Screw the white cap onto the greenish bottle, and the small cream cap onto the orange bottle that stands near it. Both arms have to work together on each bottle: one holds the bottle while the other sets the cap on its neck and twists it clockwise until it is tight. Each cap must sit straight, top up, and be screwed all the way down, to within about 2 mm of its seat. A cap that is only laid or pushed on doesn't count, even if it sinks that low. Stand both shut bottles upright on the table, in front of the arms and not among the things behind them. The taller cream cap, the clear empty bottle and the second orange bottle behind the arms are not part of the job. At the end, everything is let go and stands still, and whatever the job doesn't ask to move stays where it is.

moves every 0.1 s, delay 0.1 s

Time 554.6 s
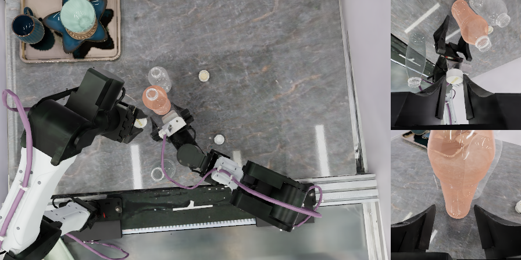C587 R470716278442515580581498559073 L465667265515597518538477590028

R495491515506500506500
R494494516505501504500
R496499514504501502500
R498499512504500501500
R499498511504500501500
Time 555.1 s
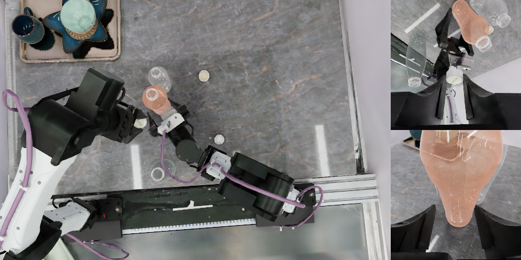C587 R467716281441510580581501559073 L465667265514597518538478590028

R499499511504501501500
R499499511504501501500
R499498510503501501500
R502497509503501501500
R503495507503501501500
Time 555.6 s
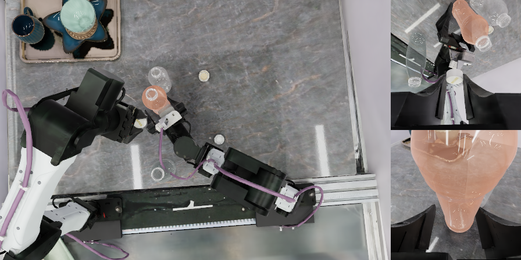C587 R466718284441509580581501559073 L465667265514597518538478590028

R504495506503501500500
R504496505
R504496505
R504496505
R504496505
R504496505
R504496504
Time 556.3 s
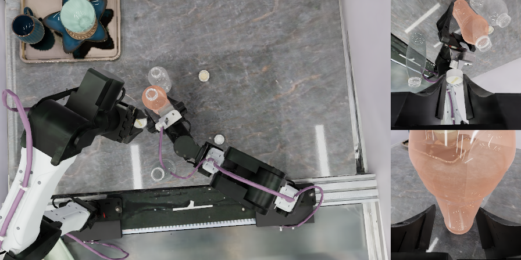C587 R466717284441508580581500559073 L465667265514597518538478590028

R503497503
R502499501
hold
hold
hold
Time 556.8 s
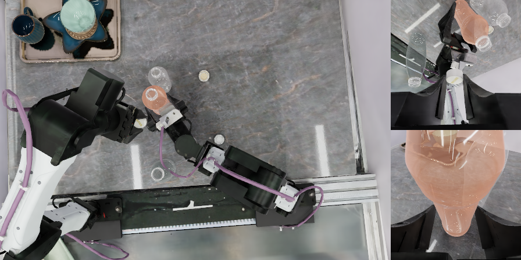C587 R466716285442507581581499559073 L465667265514597518538478590028

hold
R501501499500500500460
R501501499500500500460
R501501499500500500460
R501501499500500500460
R501501499500500500460
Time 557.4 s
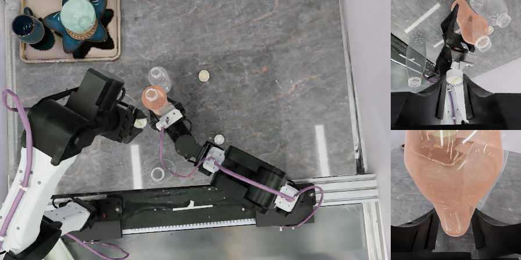C587 R466716285442506581581499559054 L465667265514597518538478590028

R501501499500500500460
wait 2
R501496499
R501491499
R502488495502497497490
R502484491504495495490
R504484484507491493490
R505486479509488491490
